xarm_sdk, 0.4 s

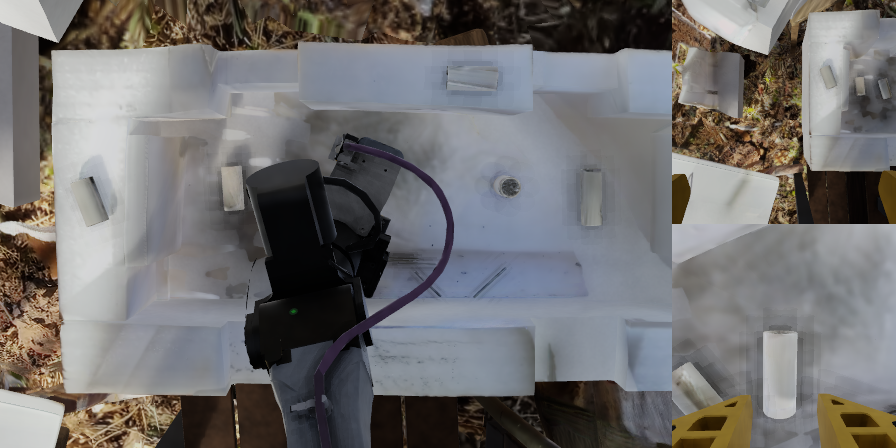R 373 -95 45, 30 -13 -95, -37 -93 1, 28. L 275 201 389, 48 2 -88, 1 -100 -1, 93. Camera 442 -113 869, -10 3 -99, 0 -100 -3
right.set_servo_cartesian([373.3, -94.6, 44.8, 179.5, -19.0, -21.8])
right.set_gripper_position(260)
left.set_servo_cartesian([274.9, 200.5, 389.1, -179.1, -28.7, 0.2])
left.set_gripper_position(850)

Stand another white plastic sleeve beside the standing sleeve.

right.set_servo_cartesian([375.9, -92.1, 44.5, 180.0, -19.3, -22.2])
right.set_gripper_position(252)
left.set_servo_cartesian([274.8, 200.5, 389.2, -179.1, -28.7, 0.2])
